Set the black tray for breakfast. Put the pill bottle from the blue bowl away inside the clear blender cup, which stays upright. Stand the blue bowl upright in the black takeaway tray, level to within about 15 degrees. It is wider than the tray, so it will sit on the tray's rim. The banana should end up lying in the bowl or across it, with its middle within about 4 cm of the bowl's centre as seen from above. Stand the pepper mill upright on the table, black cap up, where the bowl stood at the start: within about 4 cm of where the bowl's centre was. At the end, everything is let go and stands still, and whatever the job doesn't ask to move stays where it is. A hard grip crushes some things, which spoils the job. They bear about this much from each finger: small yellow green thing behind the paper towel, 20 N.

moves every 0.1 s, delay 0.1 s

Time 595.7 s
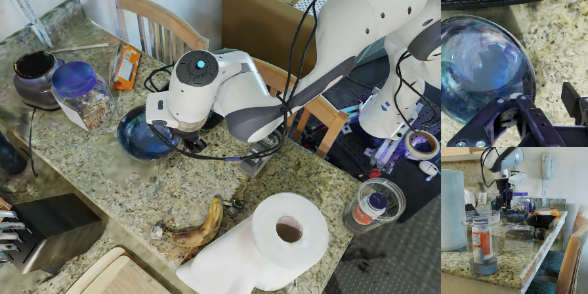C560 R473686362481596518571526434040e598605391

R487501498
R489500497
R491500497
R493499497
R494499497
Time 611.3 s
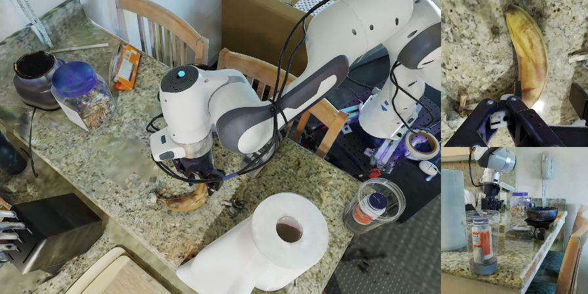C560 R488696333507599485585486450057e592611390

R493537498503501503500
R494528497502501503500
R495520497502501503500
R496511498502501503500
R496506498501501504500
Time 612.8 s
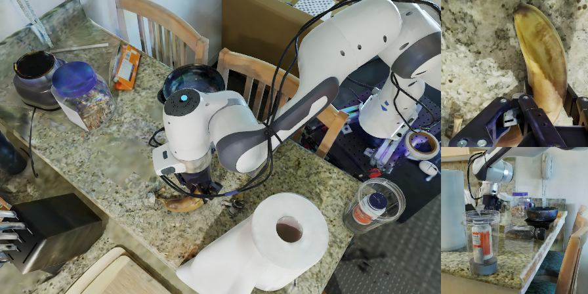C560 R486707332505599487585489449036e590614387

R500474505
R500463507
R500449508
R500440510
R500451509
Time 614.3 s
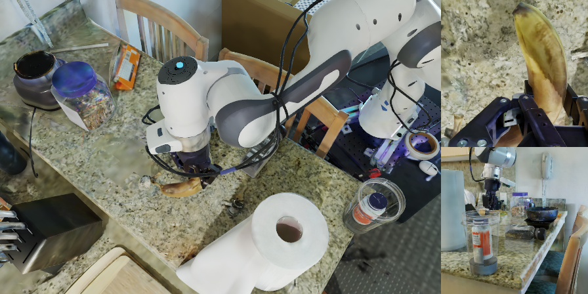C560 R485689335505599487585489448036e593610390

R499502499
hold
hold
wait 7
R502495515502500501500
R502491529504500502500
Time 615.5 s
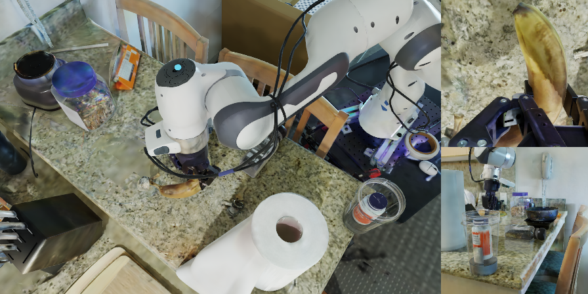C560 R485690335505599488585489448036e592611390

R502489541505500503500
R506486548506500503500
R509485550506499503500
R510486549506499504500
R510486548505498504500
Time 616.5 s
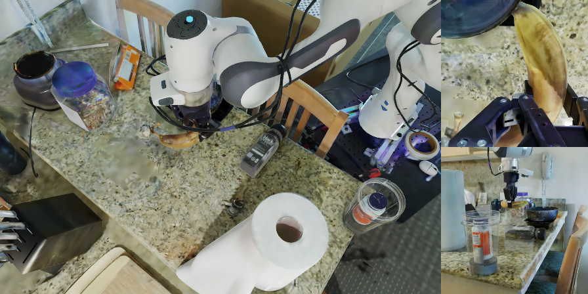C560 R484680366498600503582504443036e600600398

R507489546505496505500
R507489546505496506500
R507490545505496505500
R507492546505496505500
R507493547505496505500
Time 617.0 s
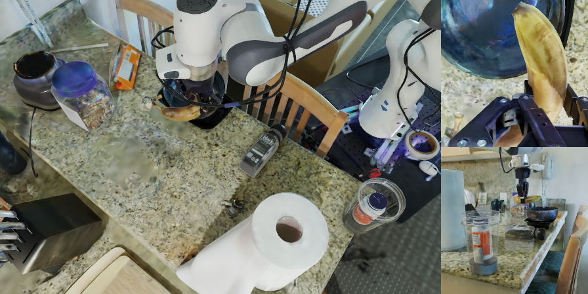C560 R484674384493599512581512443036e605595403

R506494545505495505500
R506501545505495505500
R506508545505495505500
R506513541505495505500
R506525527503495504500
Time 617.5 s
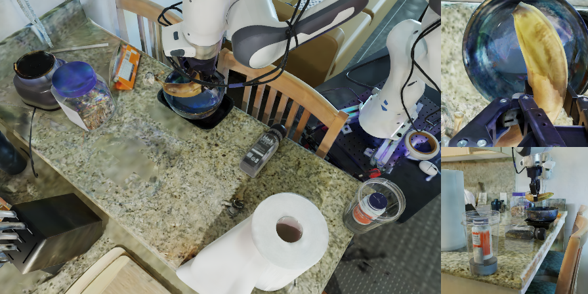C560 R484672402489597520580521443036e610592408

R506534513501495503500
R506539502500495502500
R505540498500495502500
R503534498500495502500
R501529497500496502500
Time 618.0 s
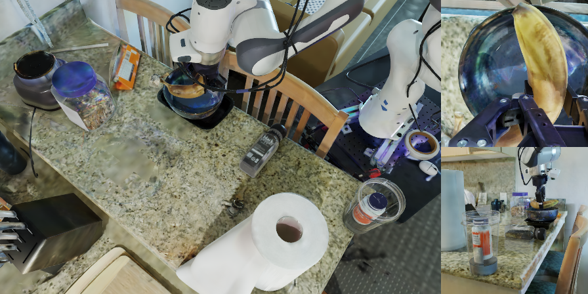C560 R486683408487597521580523444036e610592409

R500521497500496501500
R500516497500496501500
R499511497500496502500
R499508497499497502500
R500506497499497502513
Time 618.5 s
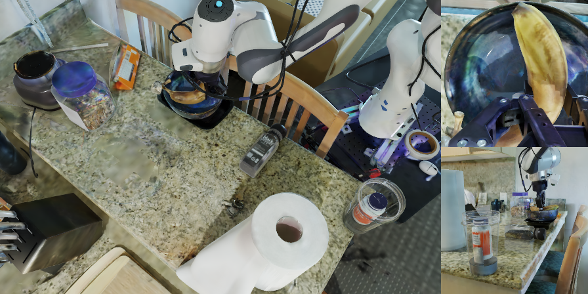C560 R486689408487597521580523445036e609592408

R500505497500497502513
R500505497500497502511
R500505497500497501500
R502499497500497501500
R503492497
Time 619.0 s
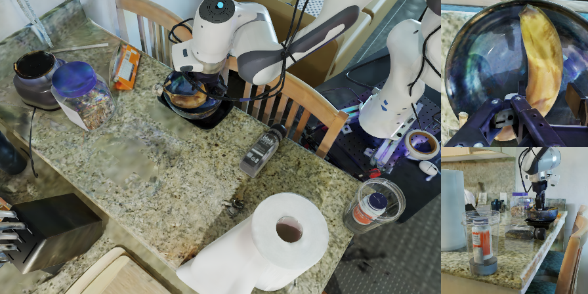C560 R485690408486597521580524446049e610592408

R505467495
R507444493
R519444486495499500521
R531452479491499500521
R537469476489499500519
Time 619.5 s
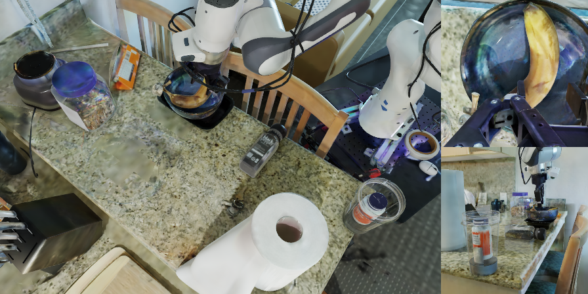C560 R486678405482597519581525446055e614590410

R544487472487499500510
R549499470486499499500
R548504470486499500500
R548508469485500502500
R548509468484500502500
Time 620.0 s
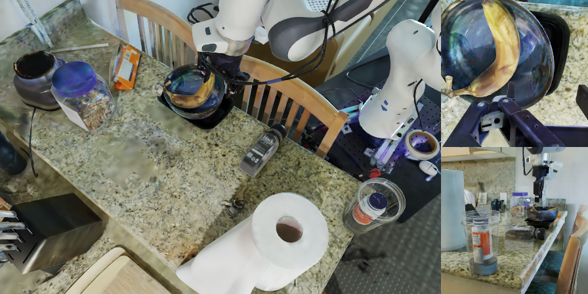C560 R498673396481598506581519445070e626585416

R547509470484501502500
R548511470484501502500
R548512470484501503500
R546512471485500503500
R546514470484500503500
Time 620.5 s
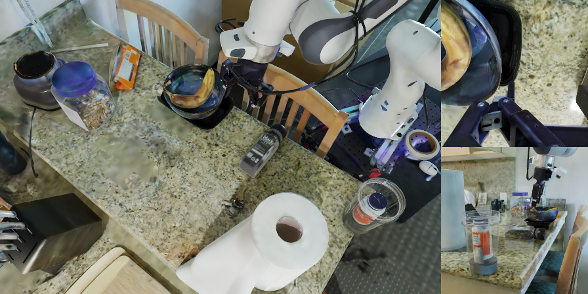C560 R512677386478597489581512442070e638583423

R545514471484500503500
R542514473485500502500
R532510481489499502500
R526510485490498502500
R521509487491498502500
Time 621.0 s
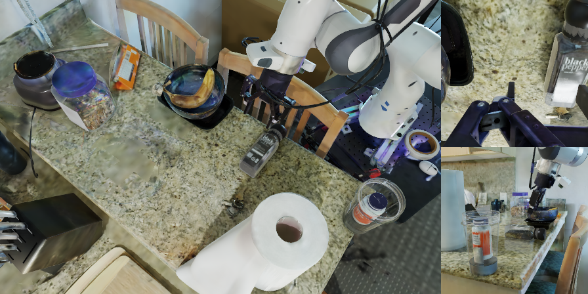C560 R525683377475593475580506440070e647583429

R518510488492498501500
R516509489493498501500
R513507491493499501500
R511506492494499501500
R510505493494499501500
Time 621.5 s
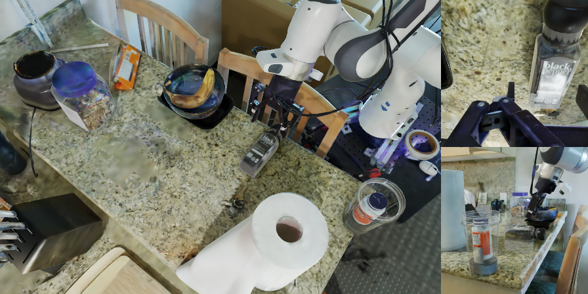C560 R530687373473591469580503440070e649583431

R510504494495498501500
R510504494495498501500
R509503494495498501500
R506501496496498500500
R505500497497499500500
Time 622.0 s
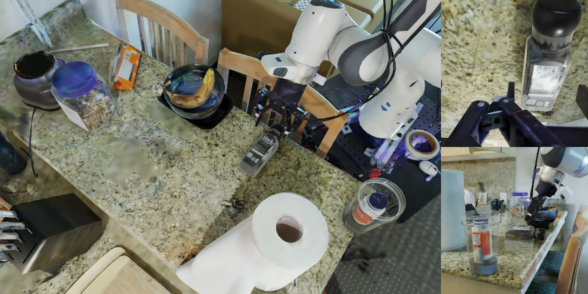C560 R532689371472590465580501440070e649583433

R503498498497499500500
R502498499
R502498498
R502499499
R502499499
R502499499
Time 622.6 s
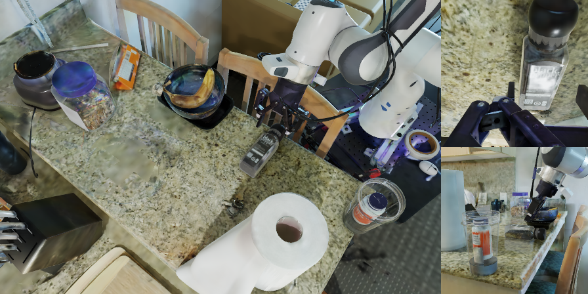C560 R533689371473589464580500440070e649584434

hold
hold
hold
hold
hold
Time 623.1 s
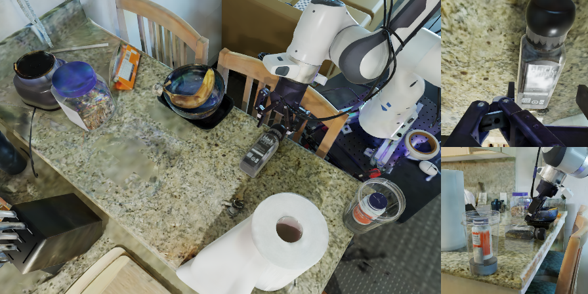C560 R533688370473588462581500441070e649584434

R497515496
R495529492
R495532492
R493535494
R492532496
R491527497
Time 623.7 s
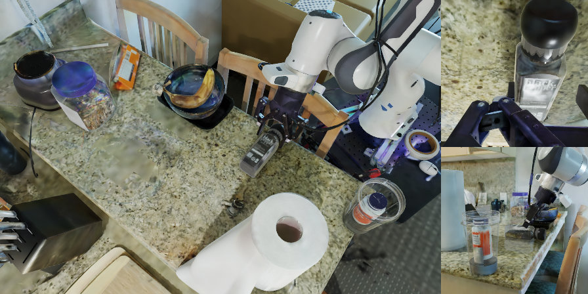C560 R533696368473588461581499441070e644583432

R492523498
R492517498
R492512498
R492507499502499500460
R492504499501499500460
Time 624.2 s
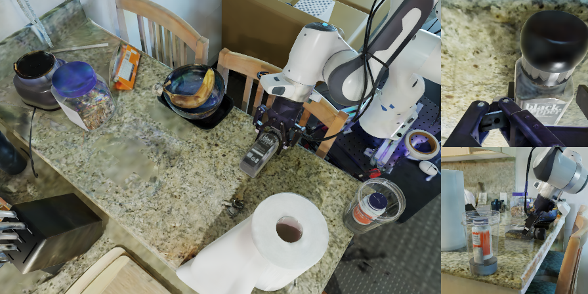C560 R533703367473588462581499441069e639583428

R492502499501500500460
R493501498501500500460
R493501498501500500460
R493502498501500500460
R493490498501500500460
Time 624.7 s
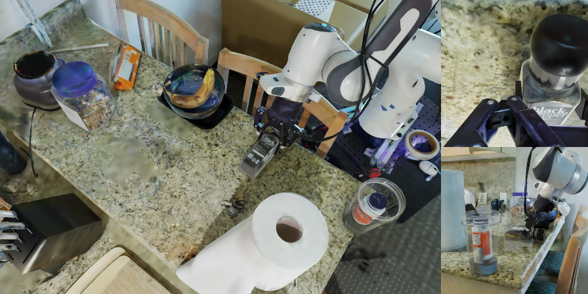C560 R533703367473588461581499441056e638583428

R494479499
R496456499
R499434499
R502441500
R505455502
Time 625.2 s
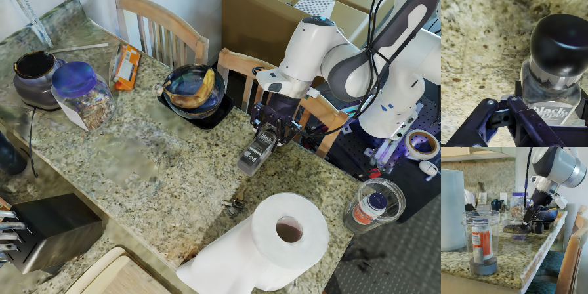C560 R530695366473589463582501443056e641583429

R508475504
R508489504
R508494503
R507495503
R506495502
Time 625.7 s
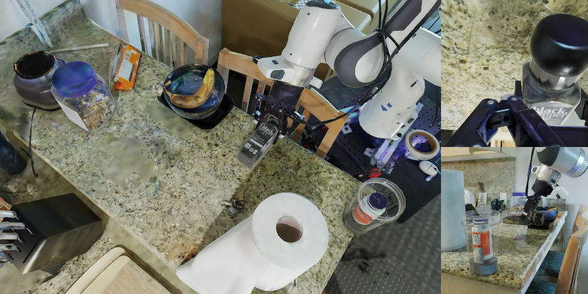C560 R530687367472588462582500442056e646583432

R505495502
R504496502
R503498501
hold
hold
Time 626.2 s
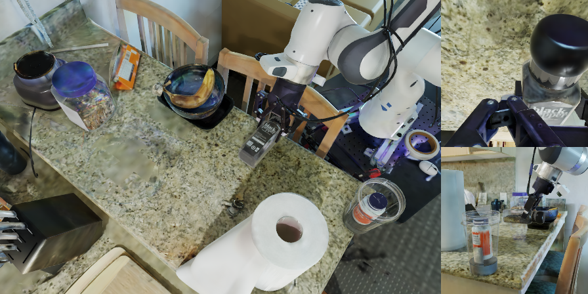C560 R531686367473588462581500441056e648583433

hold
hold
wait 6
R486500501507496501490
R474499503514492501490
R463498504520489500490
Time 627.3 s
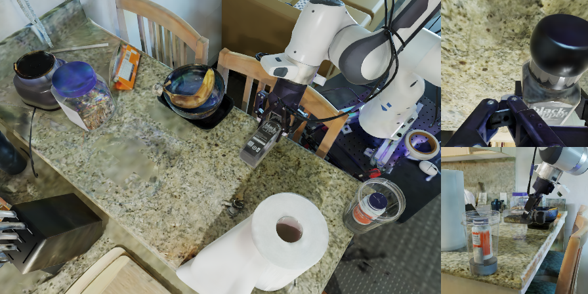C560 R531686367473589464582502443056e648583432

R455497504523488499490
R450498504524487499490
R448498504524487499490
R448498504525487499490
R448498504525487499490
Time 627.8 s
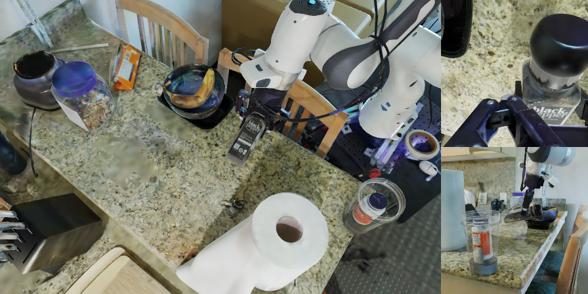C560 R519683370476596485590516460056e638583423

R448497504525486499490
R448496504524486499490
R448496504524485499490
R448495504525484499490
R449495503525484499490
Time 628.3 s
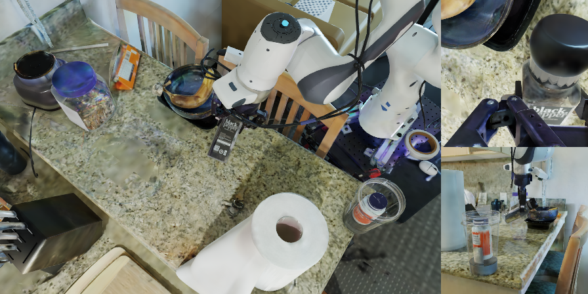C560 R504681372476596510595526480056e625586411

R449495502525484499490
R449495501525484499490
R449495500525484498490
R450495500525484498490
R450496499525483498490
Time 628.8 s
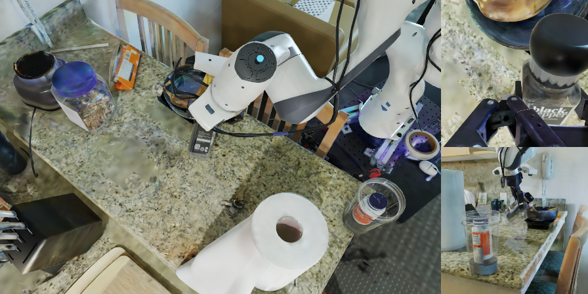C560 R488679375471590534596529505056e614592401

R450496499525483498490
R450496499525484498490
R450496499526484498490
R450497500526484498490
R450498500526484498490
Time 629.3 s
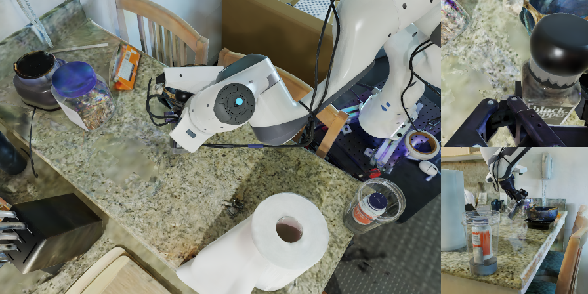C560 R473677377463577552592524530056e604600392

R450499500526484498490
R451501500527485498490
R452503499527485499490
R464503497520489498490
R468507496518489498490
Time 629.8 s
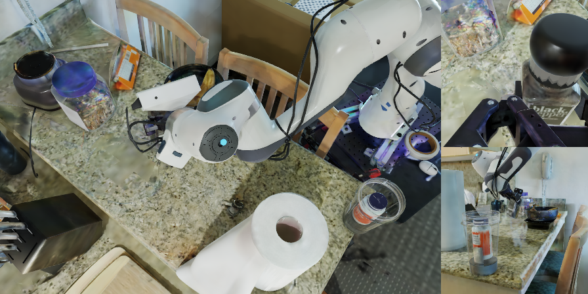C560 R457677379453560565585512551056e595611385

R472508496517490498490
R473508496517490499490
R478508495514491499490
R483510493509493499490
R487511493506494499490
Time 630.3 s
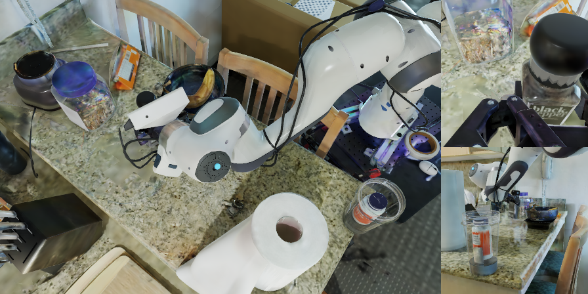C560 R451680380448549570581503559056e591618382

R490510493504495499490
R491510494503496499490
R492507494503497499490
R492508494502497499490
R492509494502497499490
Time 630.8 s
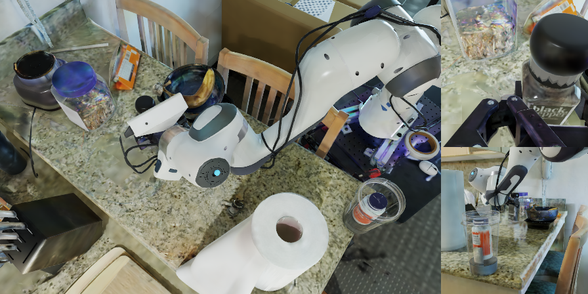C560 R450684379447547570580501560056e590620381

R492509494502497499490
R492508494502497499490
R492506494502497500490
R492504494502497500490
R493504494501497500490
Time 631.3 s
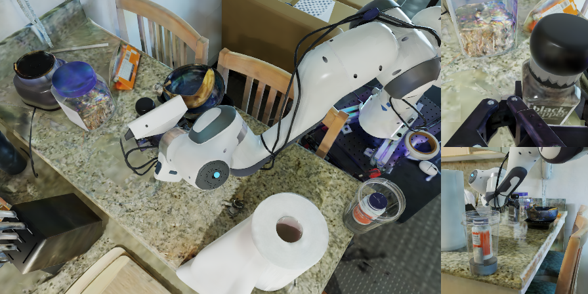C560 R449685379447547570580500560056e590621380

R493504494501497500490
R493504494501497500490
R494504495
R496504496
R497504497
R499504498
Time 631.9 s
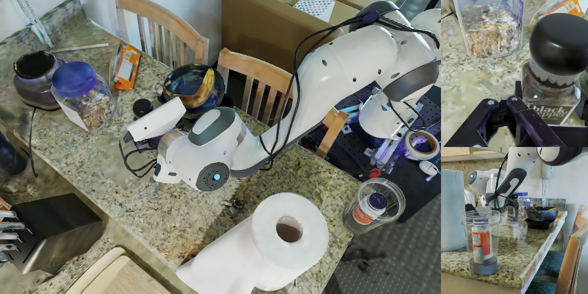C560 R448685378445546570579500562056e589622380

R500504499
R501504500
R501504500
R501504500
R501504500
R501504500
R501504500
R501504500
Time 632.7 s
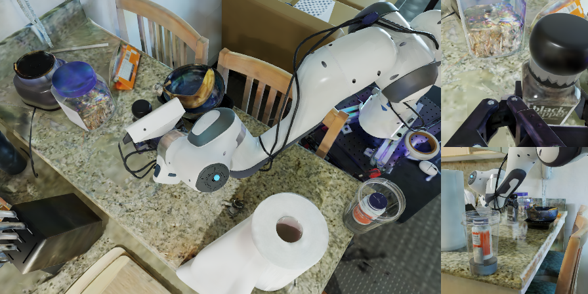C560 R447685378444546569578500563056e589622379

R501504500
R501504500
R501503500500500499525
R501502500500500499525
R501502500500500499525
